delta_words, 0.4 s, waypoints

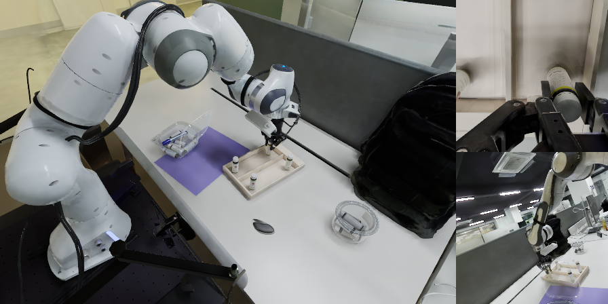R 179 698 751, 0 100 1, -57 0 82, 24. Camera 753, 0 70 71, 100 0 0

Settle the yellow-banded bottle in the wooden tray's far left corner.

R right 1 down 1 near 1 tipaway 0 open 24
